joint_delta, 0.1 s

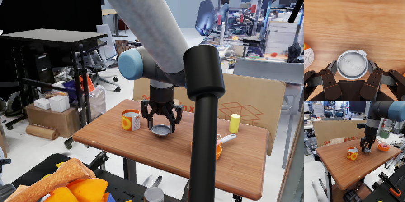R joints -187 -57 102 -135 -90 -16, 623 52 31, 0 0 -100, 14 -99 0, 62. Camera 3 -262 446, 79 45 -42, 49 -87 0

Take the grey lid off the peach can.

R500512502486500500488
